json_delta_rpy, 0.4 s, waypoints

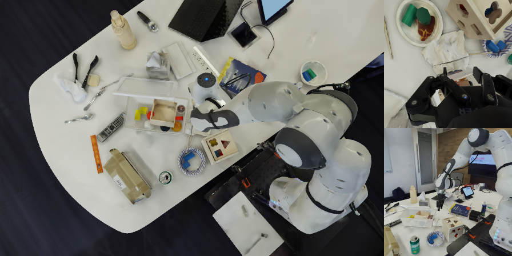R 539 67 172, -8 14 -99, -46 87 16, 60. Camera 354 265 1296, 14 -12 -98, -64 -77 0

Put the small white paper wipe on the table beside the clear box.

{"arm": {"position": {"x": -6.5, "y": -1.2, "z": 13.8}, "rotation": {"roll": -0.2, "pitch": -0.6, "yaw": 0.2}, "grip": 0.70}}
